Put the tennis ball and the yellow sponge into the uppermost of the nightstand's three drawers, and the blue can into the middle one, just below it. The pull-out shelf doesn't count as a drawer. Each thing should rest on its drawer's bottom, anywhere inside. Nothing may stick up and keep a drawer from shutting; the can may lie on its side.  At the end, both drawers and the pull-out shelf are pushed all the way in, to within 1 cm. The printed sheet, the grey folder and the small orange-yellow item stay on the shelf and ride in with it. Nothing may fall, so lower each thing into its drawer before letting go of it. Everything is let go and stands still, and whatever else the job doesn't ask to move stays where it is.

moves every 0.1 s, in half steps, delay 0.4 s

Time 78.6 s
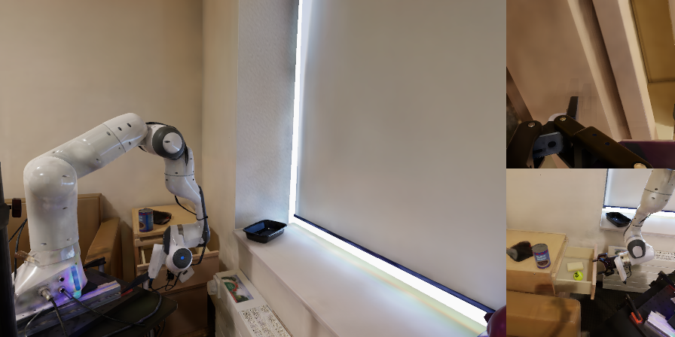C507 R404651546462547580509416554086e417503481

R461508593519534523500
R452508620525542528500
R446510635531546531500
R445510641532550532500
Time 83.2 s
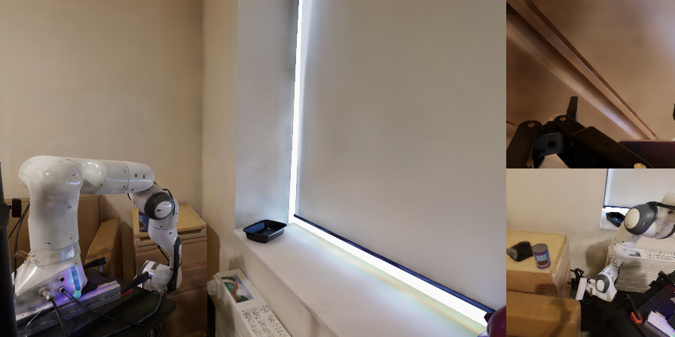C507 R388681588503514599556418510086e403557491

R509512489
R509512489
R507510492
R502506497
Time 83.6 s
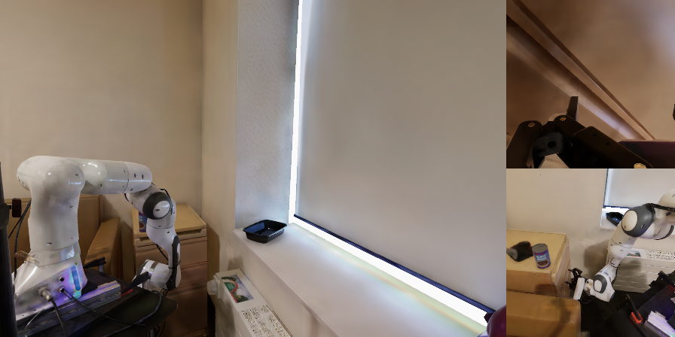C507 R387681591503513599556418509086e400558492

hold
hold
hold
hold
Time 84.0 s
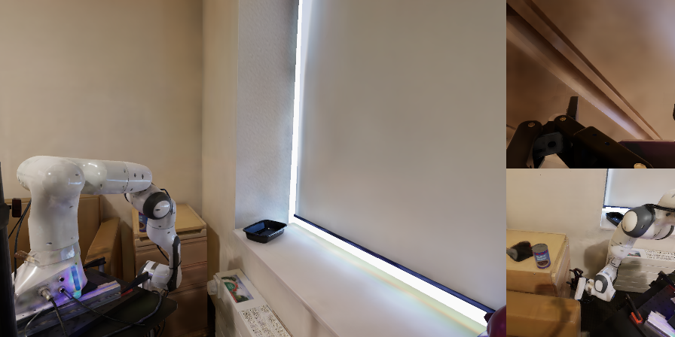C507 R388682589503514599557419510086e400558492

hold
hold
hold
R498500508
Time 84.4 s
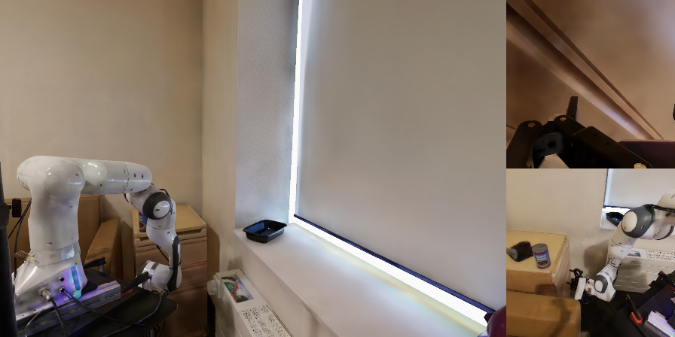C507 R388682589503514599558419510086e400558492

R494500515
R488498525
R484496532
R483492534
R485488531
R491492520
R496494511
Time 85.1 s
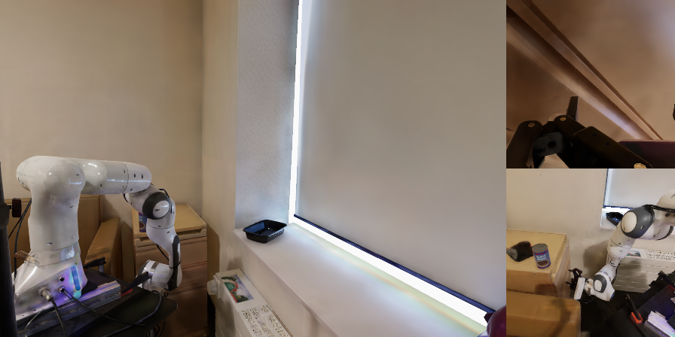C507 R387682591502514599557419510086e399558493

R499496506
R499496506
R499488506
R498478508
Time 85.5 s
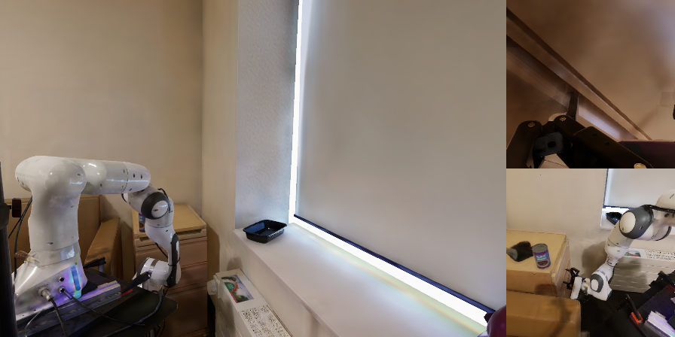C507 R385681595502514599558419510086e397558494

R498478508
R498478508
R498478508
R498478508
R498478508
R498478508
R498478508
R498478508
R498478508
R498478508
R498478508
R498478508
R498478508
R500478504
R502476501
R505476496
R508474491
R509474484
R512474479
R514474471503500499500
R516472463505496496500
R517472457507494495500
R515470453508490493500
R512470451509488492500
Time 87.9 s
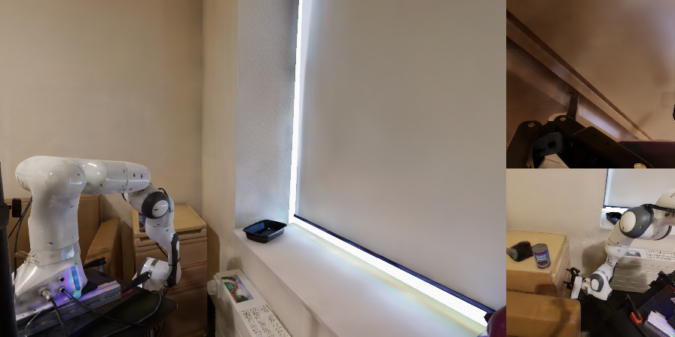C507 R386681594502514599558419510086e398558494

R513468450512486491500e519476499
R512466447512484486500e516476500
R509466443513480485500
R504466440513476485500
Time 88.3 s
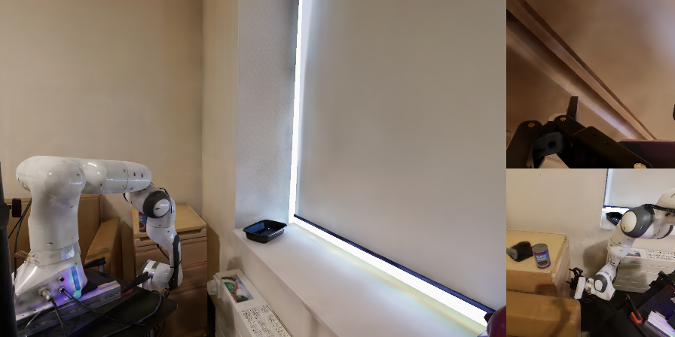C507 R389681590501512599556418509086e399558493

R502466439513474482500
R505466434514472480500
R506466428513472477500
R507468423514470476500
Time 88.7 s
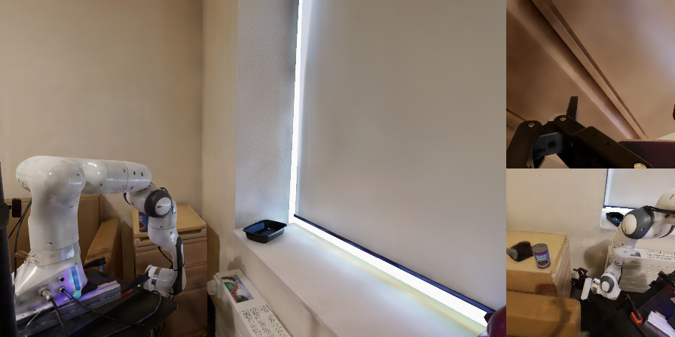C507 R393680583496507600550414508086e401558492

R507468419514470476500
R507470414514472476500
R508472413514472476500
R507474414515474478500
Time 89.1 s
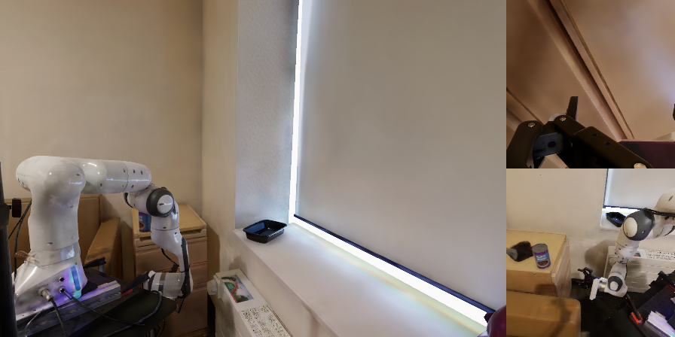C507 R395679575485503599541409509086e402558491

R506476416515476478500
R504478429514480483500
R499482437512484486500
R495484449510488490500
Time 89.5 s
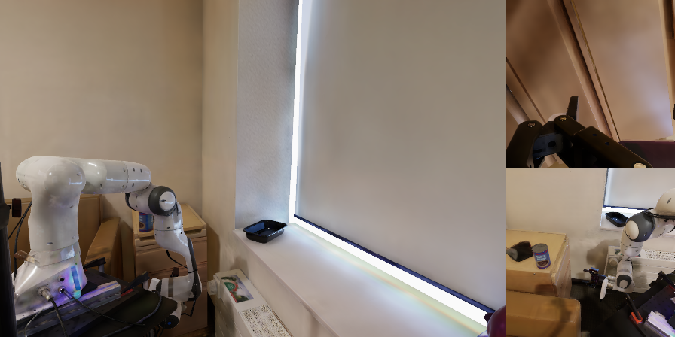C507 R399677564471500596529405509086e405558489

R493486455509490492500
R492500466509492496500e525512473
R491514472508494498500e524526465
R494512478507498499500
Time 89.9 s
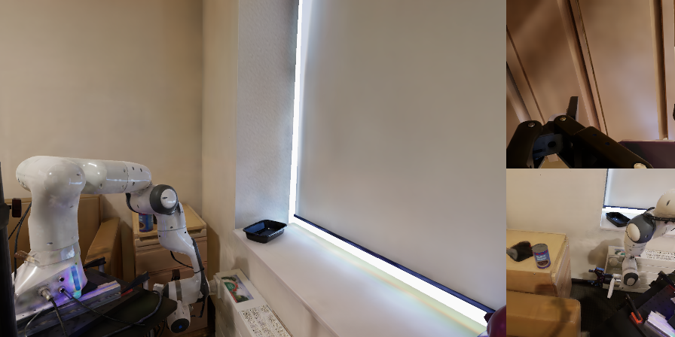C507 R401676556462500593520402508086e406558488

R498510483507502499500
R498504487507502499500
R497498489507500499500
R498496492505500498500
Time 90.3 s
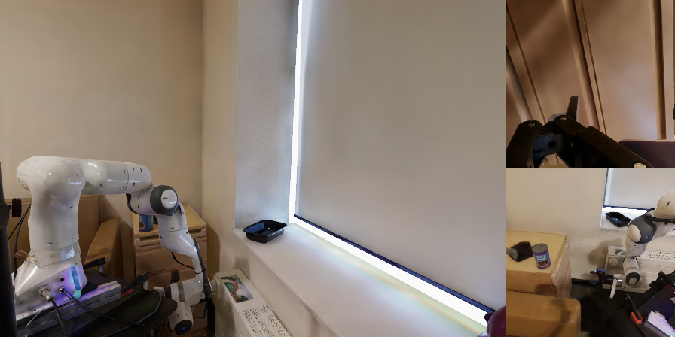C507 R401677553458500591518402508086e407559487

R499494490505500498500
R500496491
R502496492
R500498496
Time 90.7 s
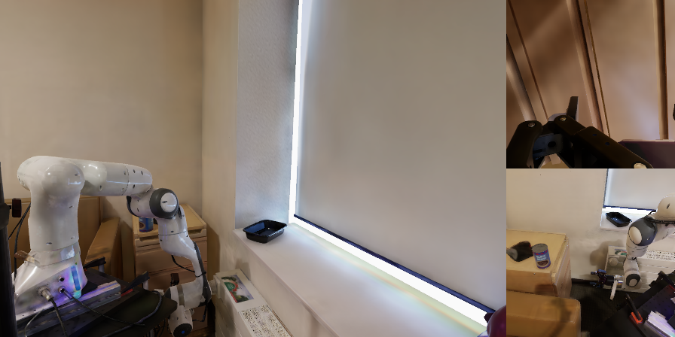C507 R401678552458499591518402507086e408561485

hold
R496500500
R495500502
hold
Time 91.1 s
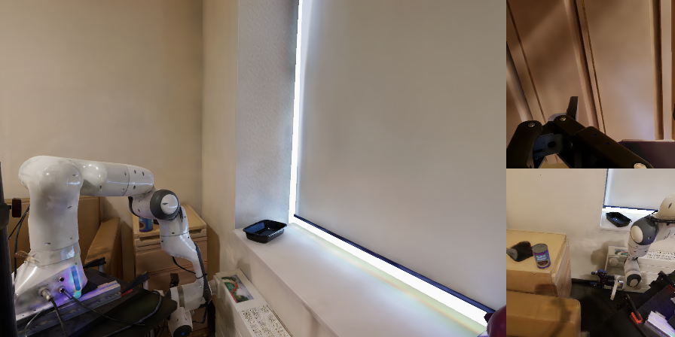C507 R401677551459498591517402505086e409562484

hold
hold
R494502510498504503500
R492504523495508509500
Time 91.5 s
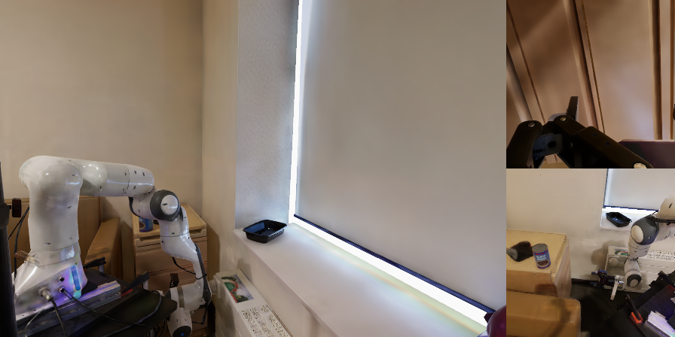C507 R401677551459497591517402505086e410562483

R483508550488520516500
R480510576482532527500
R479510594479540534500
R476508599476544539500
R476508599472546542500
R479506598472546542500
R479504589473542540500
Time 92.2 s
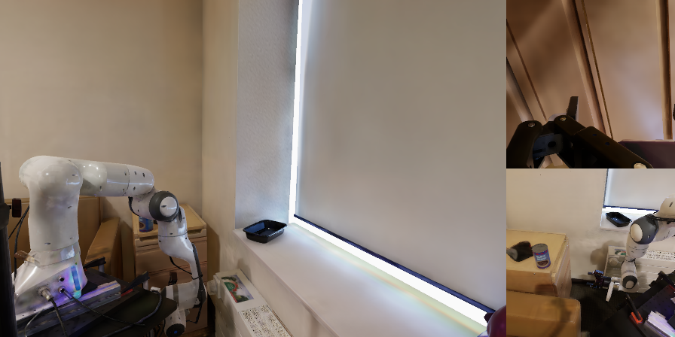C507 R398679558467498594524403507086e408562484

R481502579475538536500
R484502560480528530500
R489502544484520523500
R494502531489514515500e476482526
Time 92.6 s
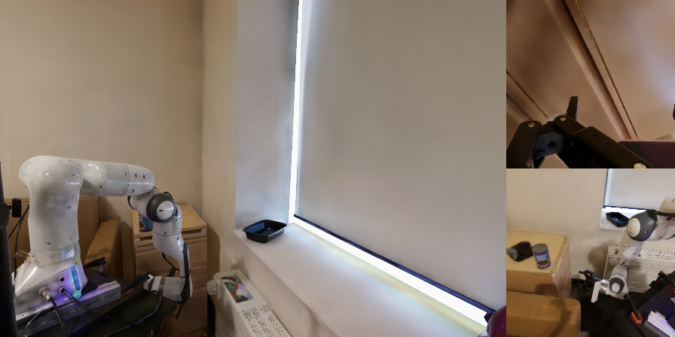C507 R393682575488504599543410509086e405561487

R496504528491510511500e475486525
R495504525493506508500
R492502526494502506500
R496502519494502506500
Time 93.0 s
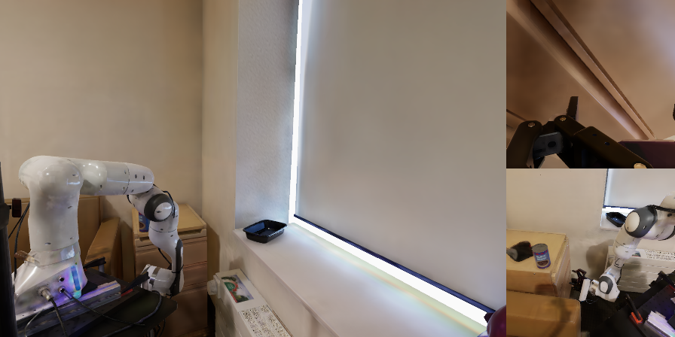C507 R389682585500511599554417509086e403559490

R501502510494504506500
R504504505494504506500
R503504502496504507500
R503502502496504507500
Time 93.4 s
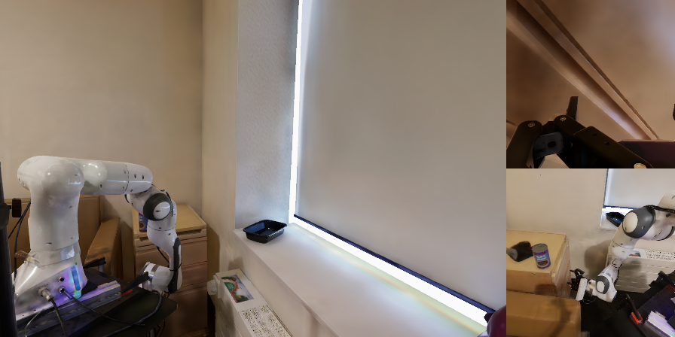C507 R388682588501512599556417509086e401559491

R503502502497504505500
hold
hold
hold
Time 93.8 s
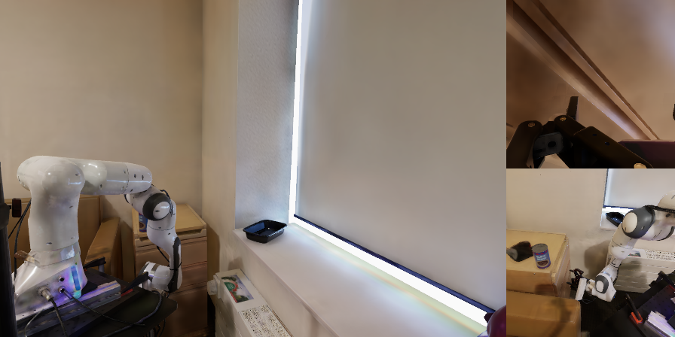C507 R388682589502512599556418509086e400559492

hold
hold
hold
hold
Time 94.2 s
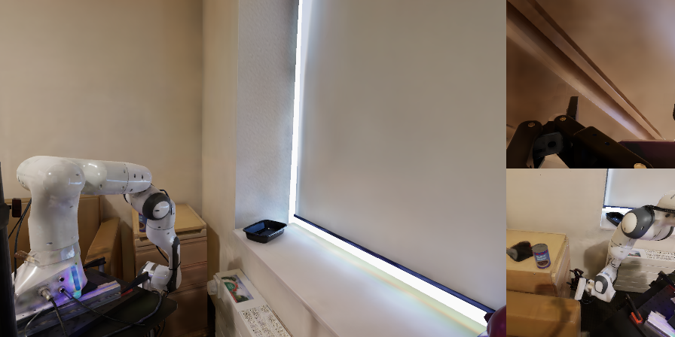C507 R388682589503513599558419509086e399559492

hold
hold
hold
R493500505
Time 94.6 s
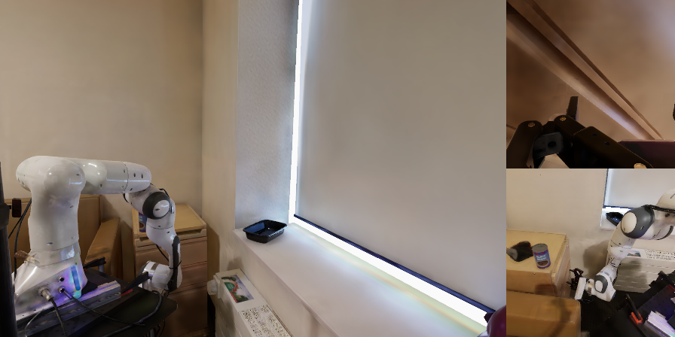C507 R389682589503514599558419509086e399558493

R488498514
R483498525
R480496535497500501500
R483492538
R487486539
R495490529
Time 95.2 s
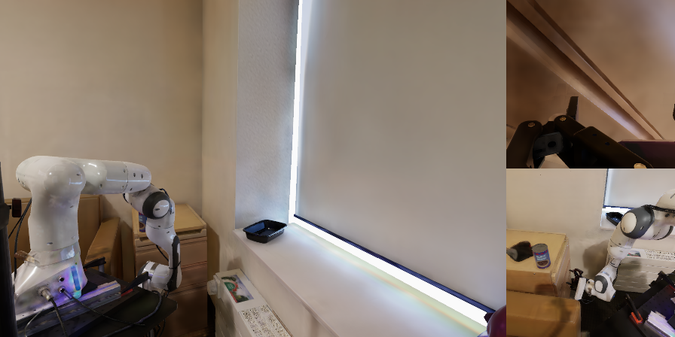C507 R388682589502514599558419510086e399558493

R501494519
R505500512
R507504508
R507494508
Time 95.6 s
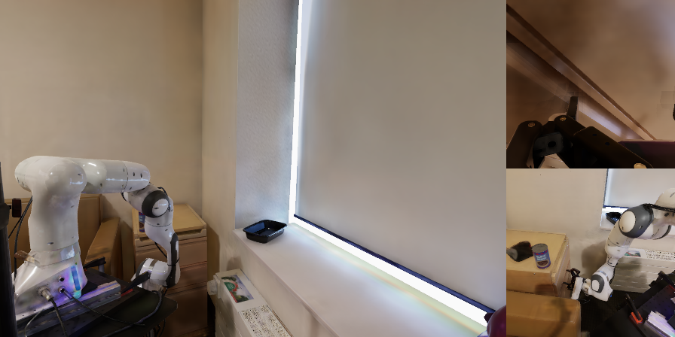C507 R384681593502515599558420511086e397557494

R506484510
R504484509
R505484507
R505484507
R505484507
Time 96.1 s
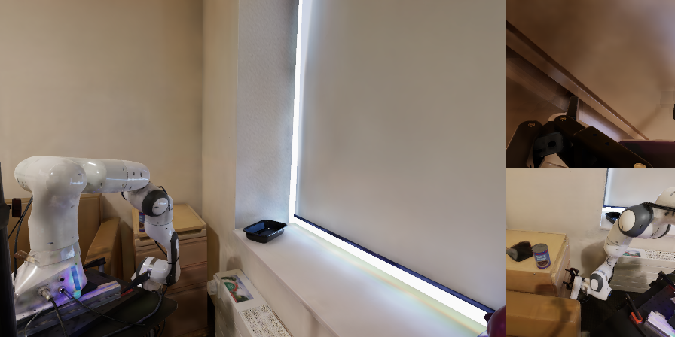C507 R384680595501515599558420512086e397556495

R505484507
R505484507
R505484507
R505484507
R505484507
R505484507
R505484507
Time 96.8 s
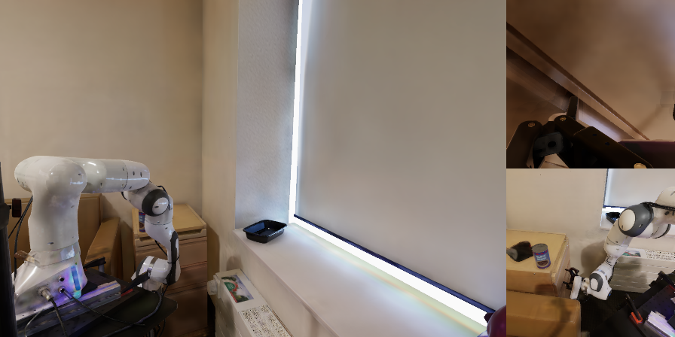C507 R384680595502516599558420512086e397556495

R505484507
R505484507
R505484507
R505484503
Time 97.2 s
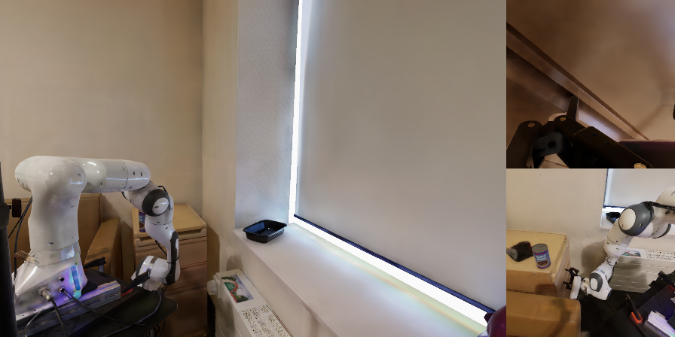C507 R384680595502517599558419512086e397556495

R507484499
R510482494
R512482491
R515480486
R515478481507500499500
R518478476509498496500
R520476470512494495500
R521476466515490495500
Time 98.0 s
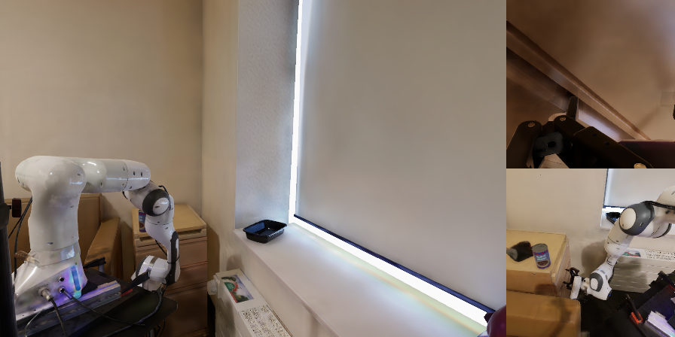C507 R384680594503517598558420513086e398556495

R522476462516488493500
R523476460516486493500
R524476458515484490500
R524476454516482488500
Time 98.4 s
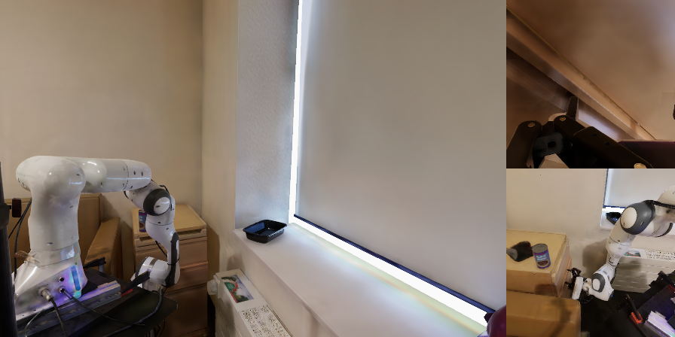C507 R386680591503516599557419511086e399555494

R524474449518478485500
R524474445518476485500e505494498
R526474441517476482500e503496499
R527474437518474480500
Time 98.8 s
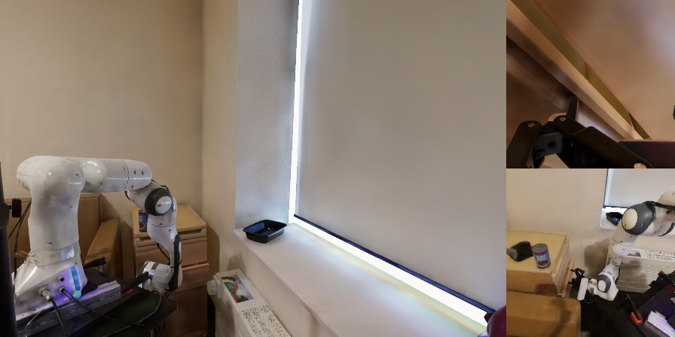C507 R388679585499512599553416511086e401555493

R525474436517472478500
R525474431517470478500
R526474430517468478500
R526474425517468478500
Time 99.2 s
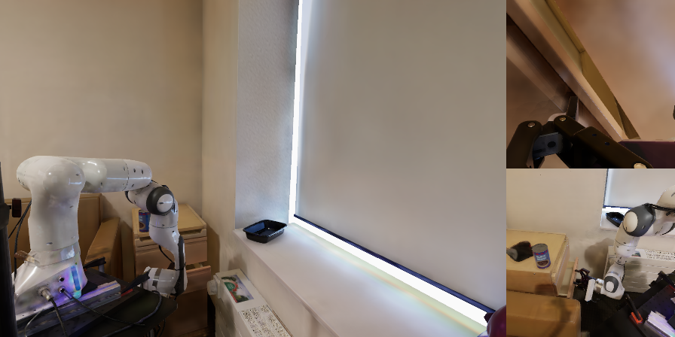C507 R391678578491507599546412510086e402556492

R527474424519470479500
R526474425518472480500
R524474429519472483500
R519474442518476485500
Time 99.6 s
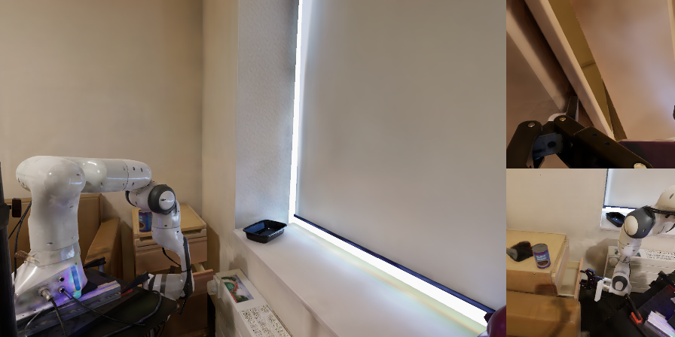C507 R394678568479504598534407511086e404556491

R516476452518480489500e522512478
R512476463516482493500e522512478
R511476469516484495500
R508490477514488499500
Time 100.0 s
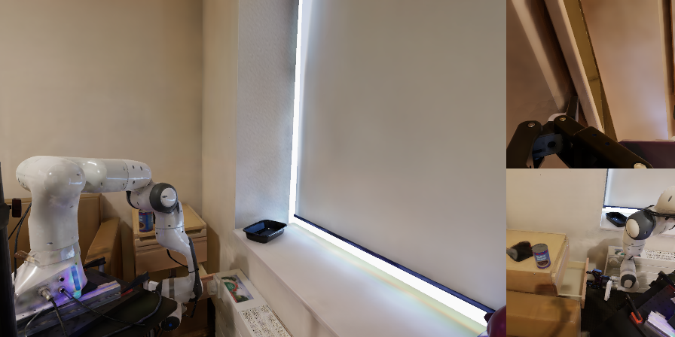C507 R398677558468503595523403511086e406556489

R506506485513490501500
R503506490513492501500
R503506490513492501500e509538473
R502506492511492501500e508534474
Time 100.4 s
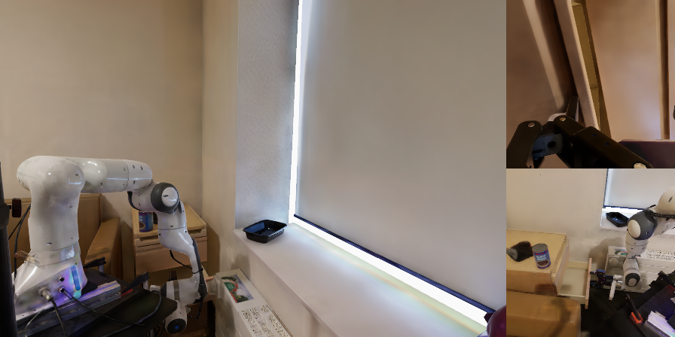C507 R399677553463503593517402510086e408556488

R504506493509492500500
R504506493509494500500
R504506493507494499500
R504506493507496499500
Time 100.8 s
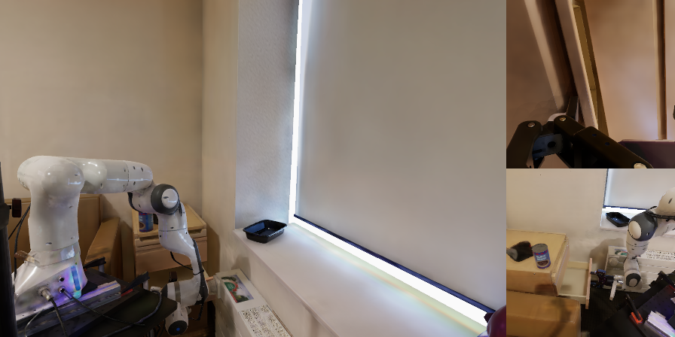C507 R399676552462501592517402509086e408557487

R504506493504496500500
R503508495
R501508498
R502508501
